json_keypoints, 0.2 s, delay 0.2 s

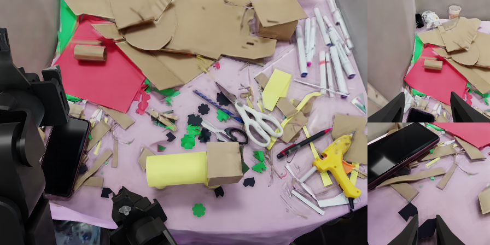R 391 143 24, 73 51 -44, 57 -82 -1, 18. L 533 240 254, 86 8 -50, 10 -100 0, 49. Camera 288 38 657, 38 -3 -92, -1 -100 3
{"right": {"points": [303.0, 81.3, 77.3, 380.1, 158.8, 24.3, 402.0, 127.2, 23.8]}, "left": {"points": [428.9, 229.4, 313.3, 536.0, 205.1, 253.9, 529.3, 273.9, 253.9]}}

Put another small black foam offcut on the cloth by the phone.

{"right": {"points": [307.2, 86.9, 73.6, 384.7, 164.3, 21.3, 405.8, 134.8, 21.5]}, "left": {"points": [428.8, 229.5, 313.5, 536.0, 204.8, 254.1, 529.2, 274.4, 254.1]}}
